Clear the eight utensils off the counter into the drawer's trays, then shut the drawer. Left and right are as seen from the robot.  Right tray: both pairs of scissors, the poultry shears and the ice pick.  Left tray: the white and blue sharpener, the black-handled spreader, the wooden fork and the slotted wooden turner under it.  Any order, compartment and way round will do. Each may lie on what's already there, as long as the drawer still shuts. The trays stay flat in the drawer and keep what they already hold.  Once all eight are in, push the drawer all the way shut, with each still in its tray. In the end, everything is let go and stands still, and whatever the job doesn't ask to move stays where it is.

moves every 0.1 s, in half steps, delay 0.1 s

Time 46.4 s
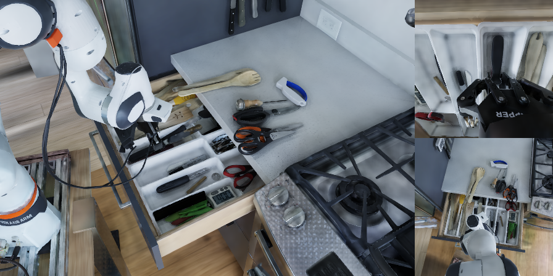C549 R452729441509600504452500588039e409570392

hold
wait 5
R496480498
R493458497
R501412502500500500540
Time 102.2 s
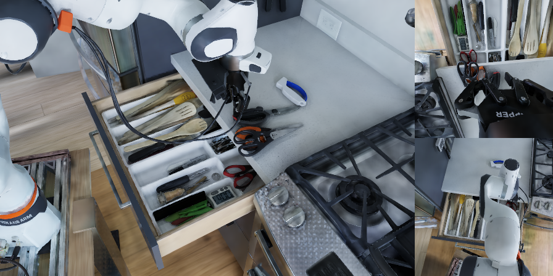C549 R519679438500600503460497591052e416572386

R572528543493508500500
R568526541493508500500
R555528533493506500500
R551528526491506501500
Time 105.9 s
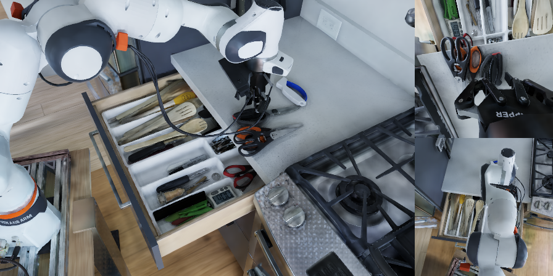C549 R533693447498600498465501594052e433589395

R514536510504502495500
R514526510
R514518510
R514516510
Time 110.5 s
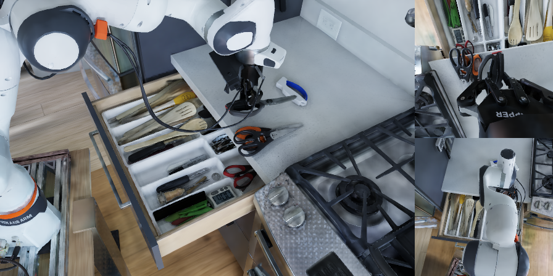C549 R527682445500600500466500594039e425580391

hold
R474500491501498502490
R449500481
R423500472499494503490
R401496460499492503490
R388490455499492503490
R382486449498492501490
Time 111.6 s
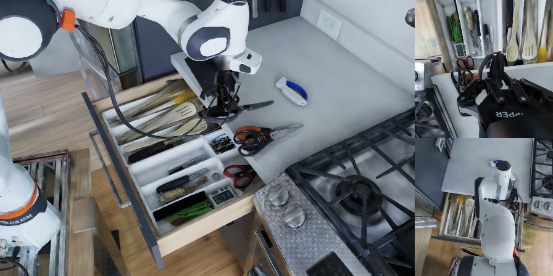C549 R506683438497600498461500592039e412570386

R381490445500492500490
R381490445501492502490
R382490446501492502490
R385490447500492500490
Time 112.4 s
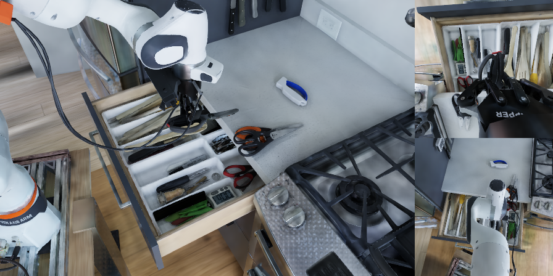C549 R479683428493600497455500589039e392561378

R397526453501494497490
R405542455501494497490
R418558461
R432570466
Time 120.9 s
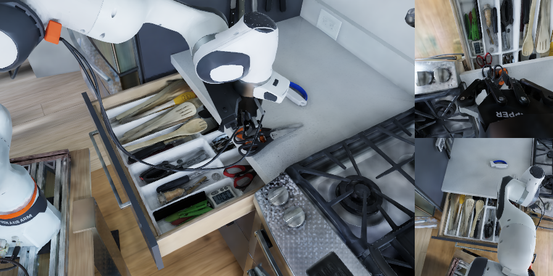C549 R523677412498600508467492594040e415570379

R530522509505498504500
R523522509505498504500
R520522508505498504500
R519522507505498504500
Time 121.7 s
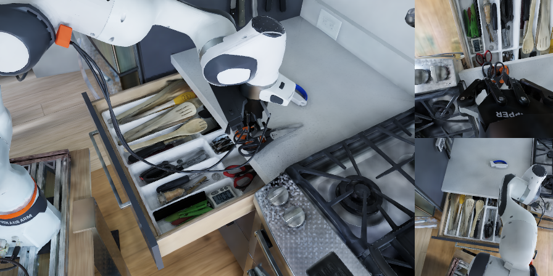C549 R526680413497599510466490594040e419572379

R502500503
R498496504
R495494503
R494494502
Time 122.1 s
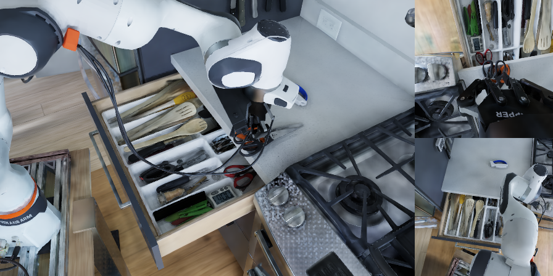C549 R527681414496599510465489593040e420573379

R493496500
R493496497
R493496497
R493496497
R493496497
R493498497
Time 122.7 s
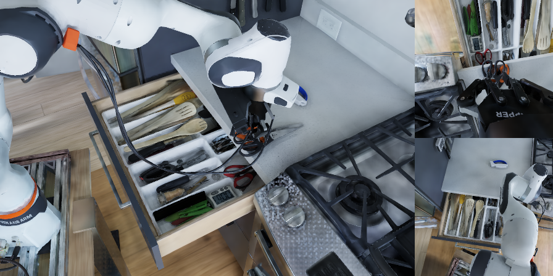C549 R527680414496599511465489593040e420573379

R493498497
R493502497
R494502499
R496502498
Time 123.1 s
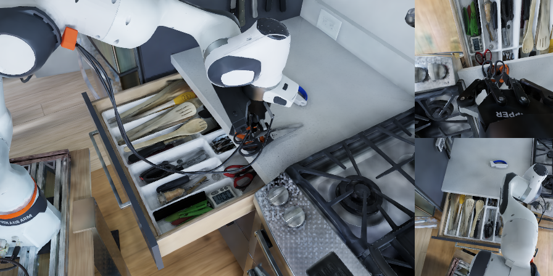C549 R527680413496599510465489593040e420573379

hold
hold
hold
hold
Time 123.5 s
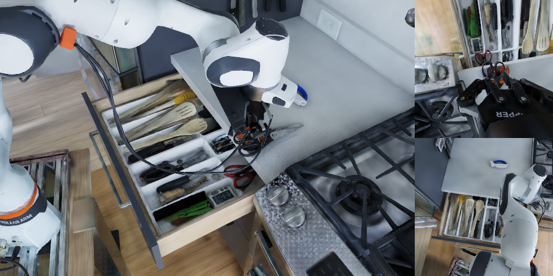C549 R526680413496599510465489593040e420572379

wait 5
R504526502503502501500
R501552502507502503500
R501570504507502503500
R503580508
R505572511
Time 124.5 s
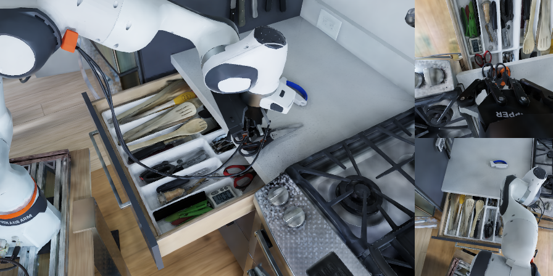C549 R525686413495599512467487594040e421573379

R506560513
R508544512
R508532509
R510522508
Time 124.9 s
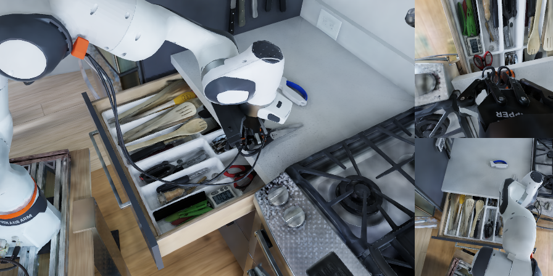C549 R525693414495599512468487594040e423575380

R509516506
R509512506
R507512507
R507512507502496499460
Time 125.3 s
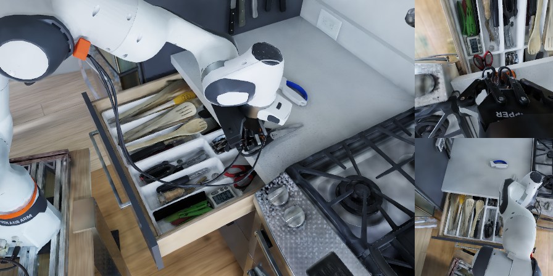C549 R525693414495599512468487594040e424575380

R507512507502496499460
R506512506503496501464
R505508504501498502473
R505508504501500502473
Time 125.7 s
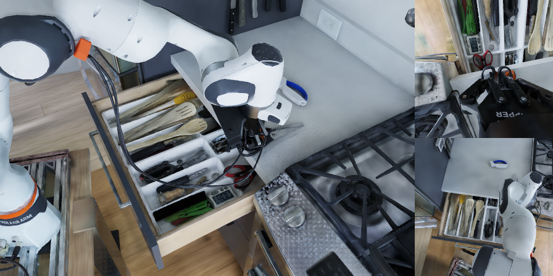C549 R525694414496599513466486593027e424576380

R507508503500500500473
R507508503
R504508502
R504508502
R503508501
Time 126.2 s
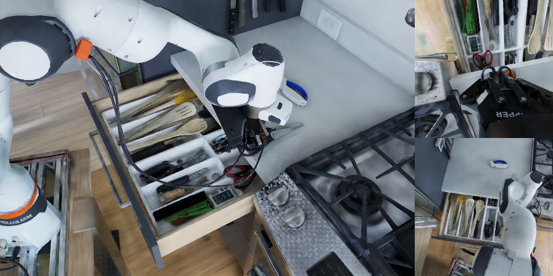C549 R526694415496599514466486593027e424575380

R501500502
R500492500
R497474499
R495456496
R478422488
R460390479
R458396477
R461412478
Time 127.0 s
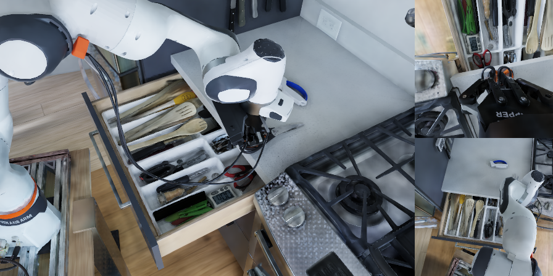C549 R525687415496599514466485593027e422574379

R465440480
R466464482
R476474485
R486478490
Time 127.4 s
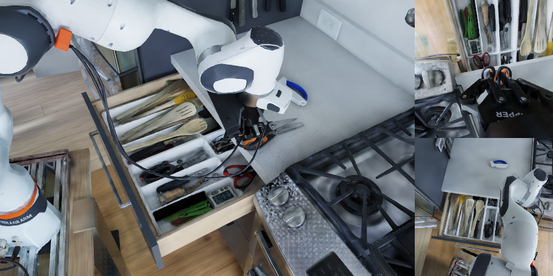C549 R522682413495599514466485593027e417571378

R494482494
R501488497
R502496499
R504502499
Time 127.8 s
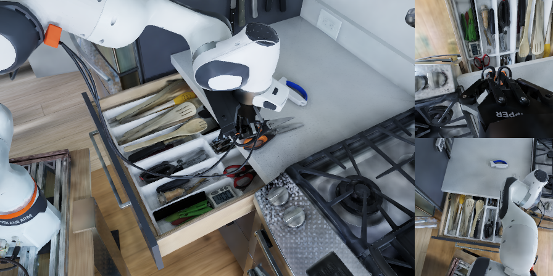C549 R520679412496599514466485593027e415569377

R504504499
R506504498
R507504500
R506504501
R506504501
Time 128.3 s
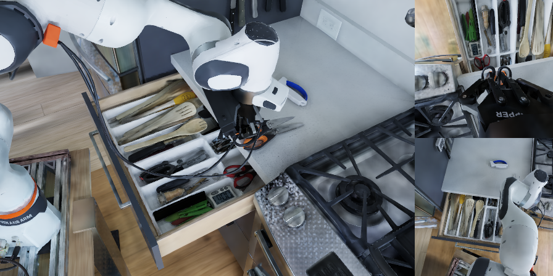C549 R520679412495599514466486593027e415569377

R506504501
R507504503
R507504503
R507502503
R507500503
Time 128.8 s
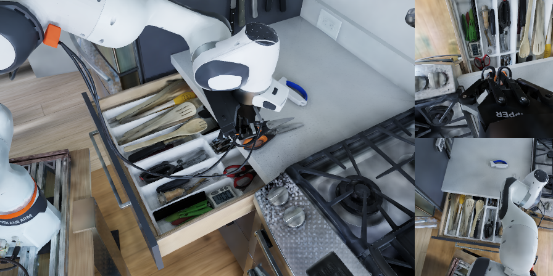C549 R520680412495599513466486593027e415569377

R507498503
R507498503
R505498504
hold
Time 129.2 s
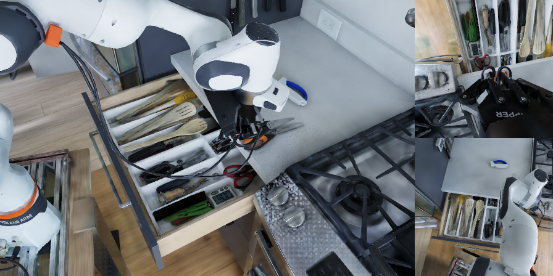C549 R521680412496599513466486593027e415570378

hold
hold
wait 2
R471498493497496502490
R447498485492492506490
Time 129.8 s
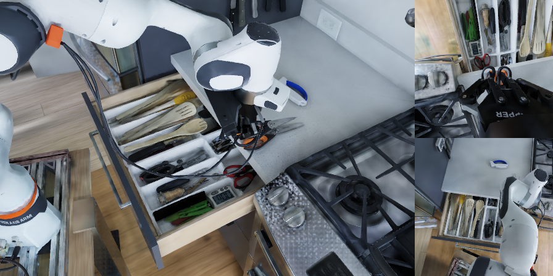C549 R521680412496599513466486593027e415570378

R420496477490490507490
R396490471487488506490
R382484468487486506490
R373480465487486506490
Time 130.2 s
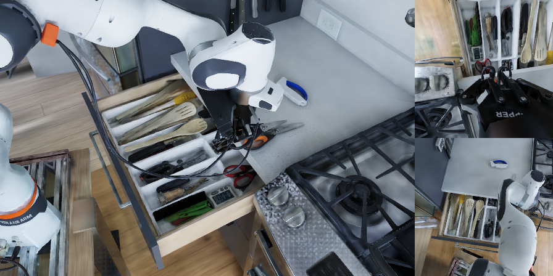C549 R513681409492599507461491592027e411568377

R370478464487486506490
R370480464487486506490
R372482463487486506490
R372486463487486506490
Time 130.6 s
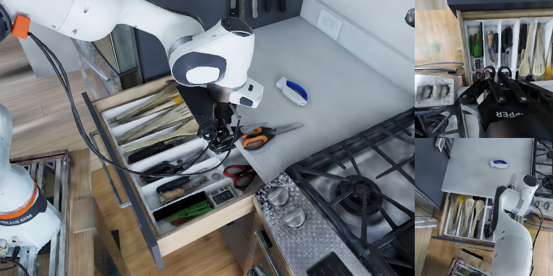C549 R499679406488599499455495589027e402564376

R374494462487486506490
R375502461486486504490
R385522464488488503490
R393540466491490504490
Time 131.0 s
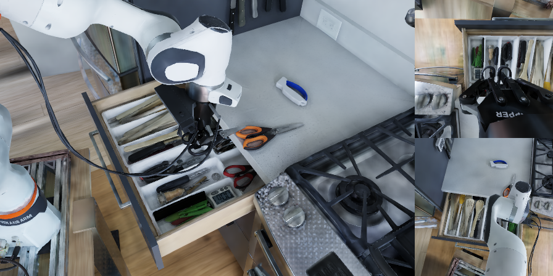C549 R485680401485598491449500586027e394561374

R411560471496494501490
R430576475
R447586478
R456590481
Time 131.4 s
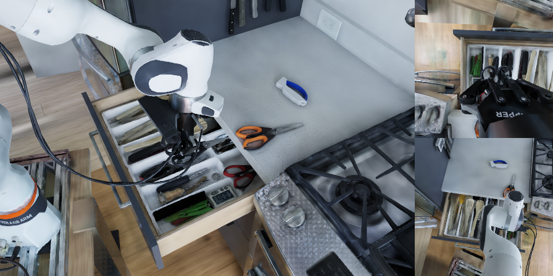C549 R475690398483598488447501585027e391561374

R463594484
R469598487
R475598488
R481594489
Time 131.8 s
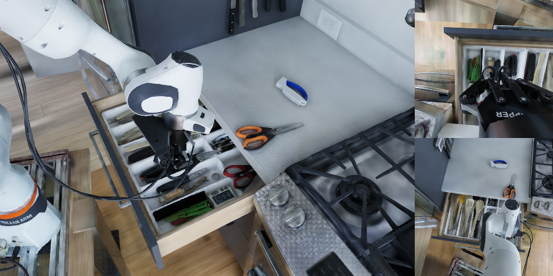C549 R471703397484598488447502584027e395562375

R486568490
R489558491
R492550491
R493546490
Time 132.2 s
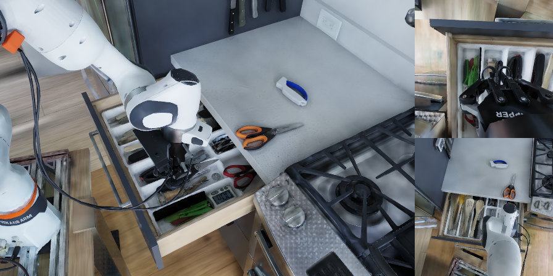C549 R471713397484598488446501584027e402564377

R492536488
R492532488
R492528488
R492526488
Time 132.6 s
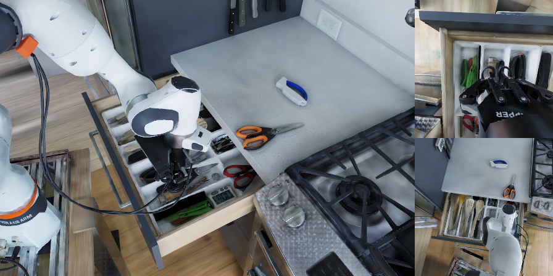C549 R470718397484598488446501584027e406565378

R492524488
R492524488
R494524487
R494522487
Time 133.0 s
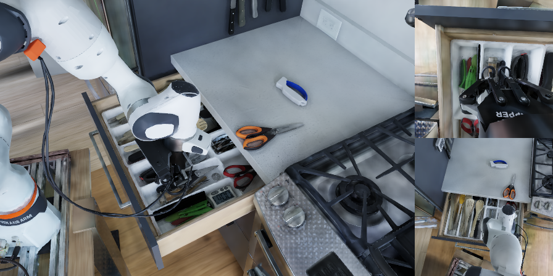C549 R470721397484598488446501584027e409567378

R495516489
R495510489
R495506489
R496502491
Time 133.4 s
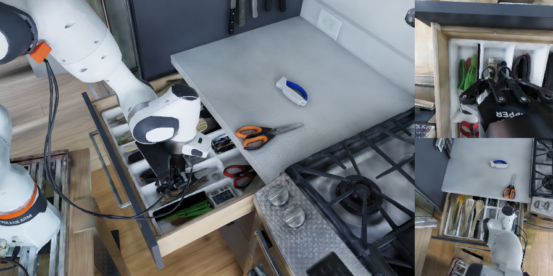C549 R470723397484598488446501584027e410567379

R496502491
R495500489
R494500492
R493500493
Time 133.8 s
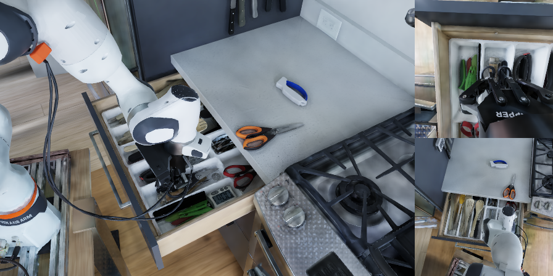C549 R470723396485598489447502585027e411567379

R493498497
R497496499
R497496499
R497496499
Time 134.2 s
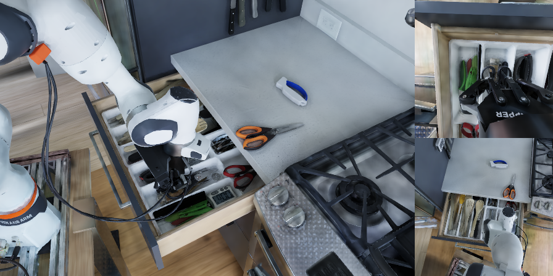C549 R470723395485598489447502585027e410567379

R497496499
R497496499
R498496501
R500496500
R501496502
hold
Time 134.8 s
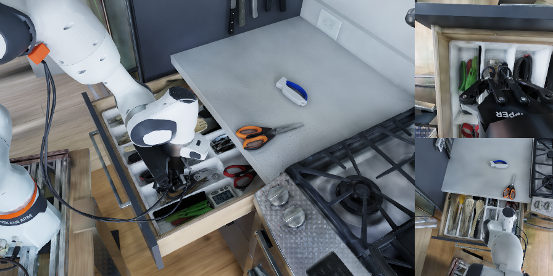C549 R469723395485598489447502585027e410567378

hold
hold
hold
hold
R498500501498500501514
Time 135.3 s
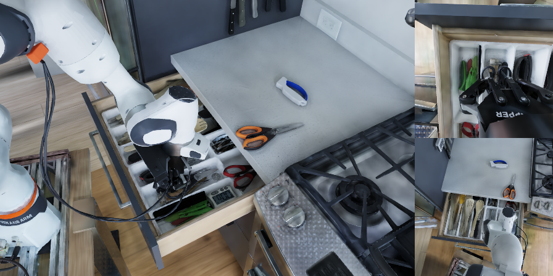C549 R470723395485598489447502585027e410567378

R500500500498500501507
R498500501501500502507
hold
hold
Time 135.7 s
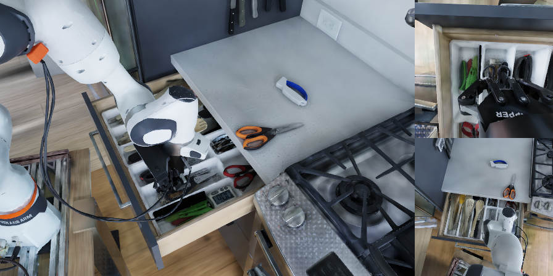C549 R470723395485598488447502584034e410567378

hold
hold
hold
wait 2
R502480503
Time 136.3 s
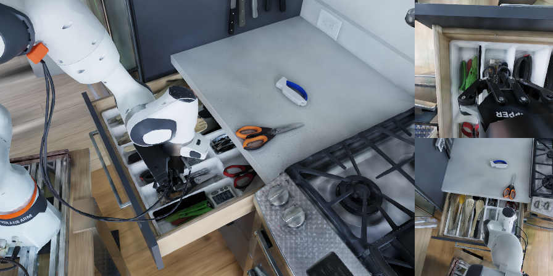C549 R469723395485598489447502585034e409567378

R506460506
R521426510500500500510
R537400516501500497510
R553398522502502496507
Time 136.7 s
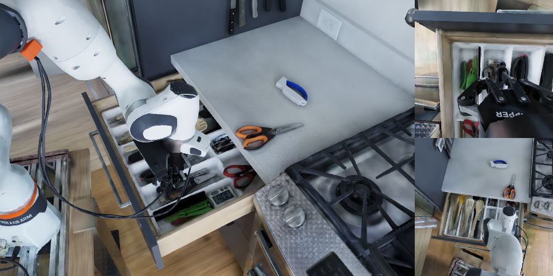C549 R471716396484598489448501585044e406565377

R564410527503502493500
R569426528504504495500
R572442532502504496500
R574448532503506498500
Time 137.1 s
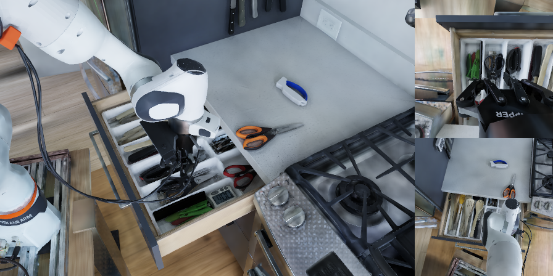C549 R479702400487599490450502586044e400563376

R577450533503506498500
R579452536503506498500
R582456537502508496500
R585460537501508497500
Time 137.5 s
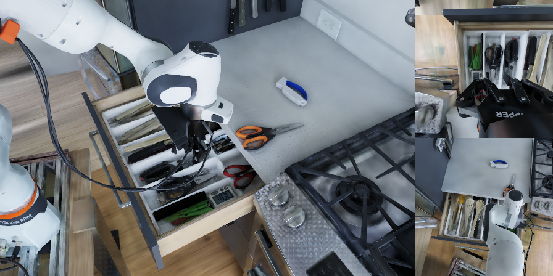C549 R488693404490599493451502587044e400563376

R585464537502510499500
R589470539502510499500
R593474542502510499500
R598484545502512496500
